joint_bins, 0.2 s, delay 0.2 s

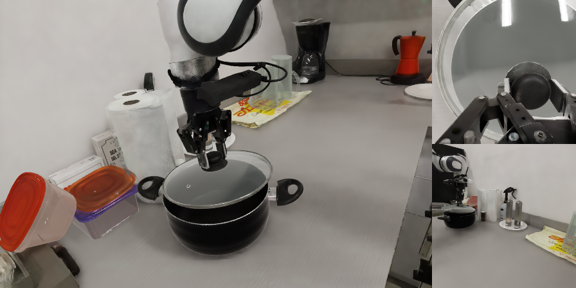R joints 17 30 3 -96 1 121 27, 608 234 172, -12 3 -99, 10 99 2, 46. Camera 262 598 457, 61 -66 -44, -77 -62 -12

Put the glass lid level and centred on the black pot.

128 128 128 129 128 127 127 14
